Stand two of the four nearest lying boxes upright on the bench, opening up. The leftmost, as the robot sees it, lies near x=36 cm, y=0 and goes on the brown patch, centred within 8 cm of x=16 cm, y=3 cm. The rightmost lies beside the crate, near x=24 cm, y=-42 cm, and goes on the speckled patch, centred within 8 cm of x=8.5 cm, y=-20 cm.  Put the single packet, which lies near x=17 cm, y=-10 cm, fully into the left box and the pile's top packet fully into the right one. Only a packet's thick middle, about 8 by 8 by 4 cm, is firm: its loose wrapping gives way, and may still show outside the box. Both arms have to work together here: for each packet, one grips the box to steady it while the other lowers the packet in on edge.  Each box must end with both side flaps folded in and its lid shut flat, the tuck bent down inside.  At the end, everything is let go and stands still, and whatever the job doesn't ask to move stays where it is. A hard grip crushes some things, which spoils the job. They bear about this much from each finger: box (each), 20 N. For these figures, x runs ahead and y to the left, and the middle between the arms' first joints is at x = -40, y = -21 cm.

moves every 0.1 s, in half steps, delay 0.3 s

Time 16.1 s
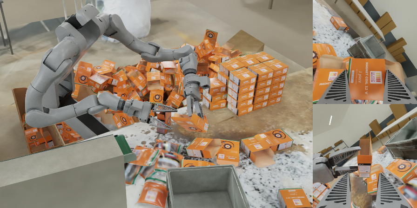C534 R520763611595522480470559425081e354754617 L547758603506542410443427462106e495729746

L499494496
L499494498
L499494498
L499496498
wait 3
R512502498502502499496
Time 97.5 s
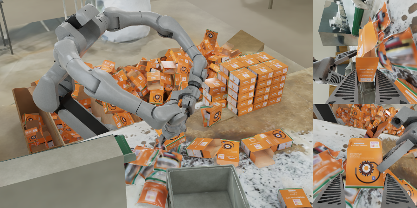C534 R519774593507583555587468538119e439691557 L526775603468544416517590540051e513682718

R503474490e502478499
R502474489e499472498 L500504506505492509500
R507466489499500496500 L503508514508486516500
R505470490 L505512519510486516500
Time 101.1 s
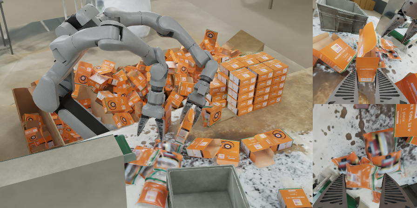C534 R492780598488596474594503466107e455651579 L538789635458560432410466526051e513686725

R491504503e511490524 L497510503505496507500
R492502503e506482523 L497510499
R499498503497500499500 L497512499
R497498503 L497512499
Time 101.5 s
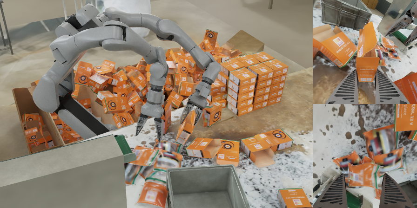C534 R490781599485594469592502462107e458653582 L538792636456560434411459522051e513689720

R494498502496502499500 L497510499
R492498503e504484524 L497508499
R492500503498502501500e503480526 L497506497
R501496504497500499500 L497506497
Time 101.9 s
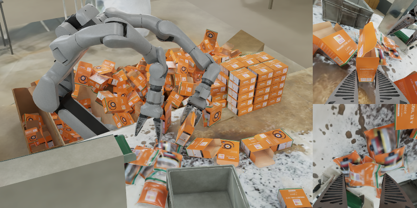C534 R490781599485594468592501461107e458650586 L538794637456561434411458521051e513690719

R501498502 L497506497
R496498501497502499500 L496506499
R494498502e502488518 L496504499
R494498502e501484521 L497504499
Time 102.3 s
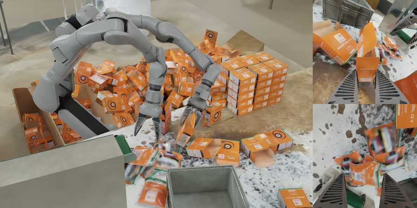C534 R489781599485593466592501461107e459648589 L538796637456561434411459521051e512692718

R501498502497500499500 L497504499
L497504497
R496498501 L497504497
R494498502498502501500 L497504497
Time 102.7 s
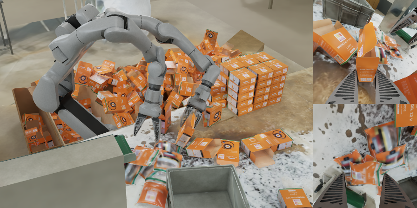C534 R488781599485592465592499460107e459646591 L538797637456561434411458521051e512693718

R494498502 L496506499
R496500501497500499500e503490520 L496506499
Re501488521 L497504499
L497502497
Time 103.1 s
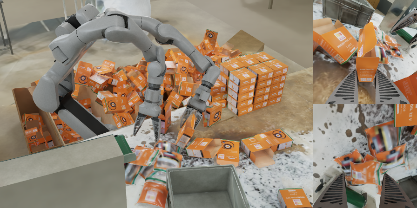C534 R488781599485592464591499459107e460646593 L538798637456561434411459521051e512694717

hold
hold
hold
hold
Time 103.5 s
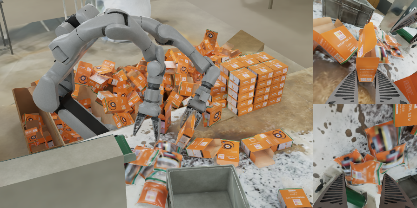C534 R487780599485592463591498459107e460644595 L538799637456560434411458521051e512695717

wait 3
R499510496
R497522492
R493528494
R492528496
